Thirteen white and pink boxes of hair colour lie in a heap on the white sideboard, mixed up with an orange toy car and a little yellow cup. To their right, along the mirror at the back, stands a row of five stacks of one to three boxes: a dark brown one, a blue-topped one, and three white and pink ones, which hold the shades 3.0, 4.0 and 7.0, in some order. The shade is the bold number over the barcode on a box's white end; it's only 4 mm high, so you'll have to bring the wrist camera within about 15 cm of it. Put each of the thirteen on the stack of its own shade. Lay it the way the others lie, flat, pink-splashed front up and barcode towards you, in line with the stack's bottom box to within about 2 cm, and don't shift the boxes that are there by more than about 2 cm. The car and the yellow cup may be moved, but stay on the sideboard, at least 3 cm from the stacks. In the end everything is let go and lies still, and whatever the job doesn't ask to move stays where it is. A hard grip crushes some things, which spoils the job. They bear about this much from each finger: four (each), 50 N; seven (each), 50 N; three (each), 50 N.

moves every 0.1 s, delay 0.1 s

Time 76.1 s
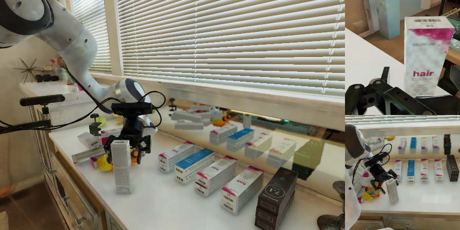C517 R459577375496537407400500504074e405479366

R497501498500501501460
R497500498500501501460
R497500499500501500460
R497501499500501500460
R497501499500501500460
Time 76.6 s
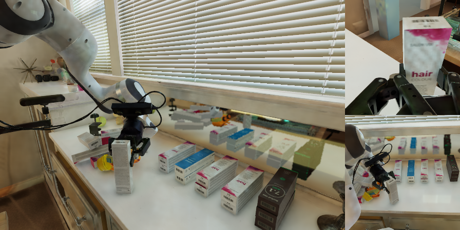C517 R459576374496537407400500504045e406479366

R497495499500501500460
R497490499
R502476500502501500490
R506463501505502499490
R525453502514505494490
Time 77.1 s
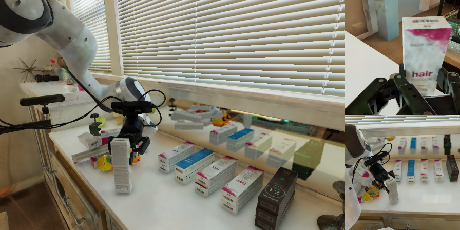C517 R458573374495537407400500505045e406476363

R543447503523509489490
R556453503532513485490
R562462504538515483490
R559475506541517481490
R555485506541517481490
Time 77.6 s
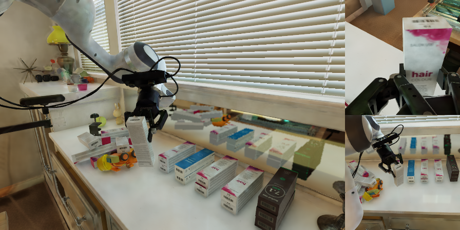C517 R479556376492568427403511521045e407464349

R550494507540518480490
R548499507540518480490
R547505508540518480490
R547508507540518481490
R549512507540518481490
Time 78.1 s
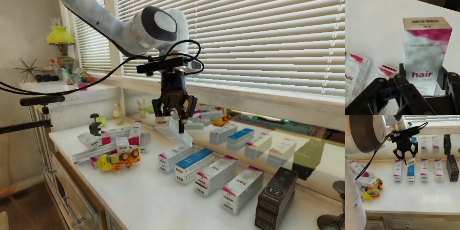C517 R499554378500594467413516546045e407455334

R551516507540518481490
R554523507538517482490
R557530506536516483490
R550537505527512486490
R545543504519509489490
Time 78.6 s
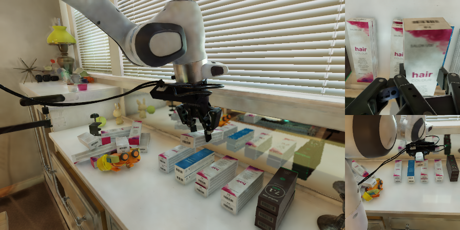C517 R519562381519597515428503570045e409452325

R533540506510504492490
R524534507504502494490
R517521506501500496490
R514509506501500497490
R514501505501499497490
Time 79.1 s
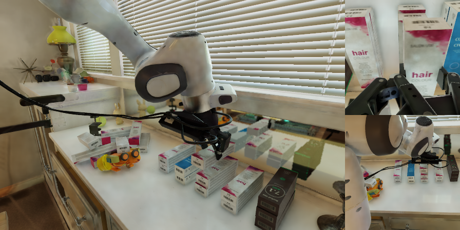C517 R526575382525593525433499574045e415456329

R514498503501499497490
R513499502500499497490
R511501502500499497490
R510502502
R507503502
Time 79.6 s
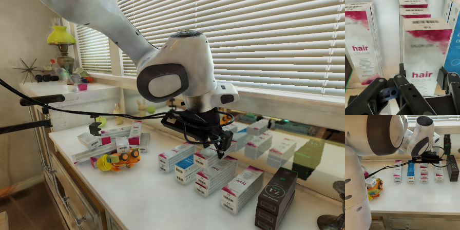C517 R528574382527593526432499574045e416457329

R505503501
R502502501
hold
hold
R499498500
